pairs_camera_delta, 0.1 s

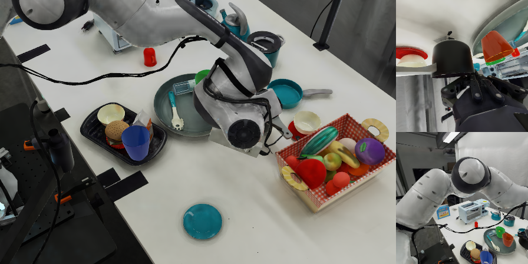R 129 -99 1192, 10 -30 95, -93 -36 -1, 6. Camera 982, 0 -63 -78

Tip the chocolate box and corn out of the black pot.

position x=-14 y=-27 z=-48 rotation rx=-9.2 ry=-3.3 rz=+9.1 grip=-6
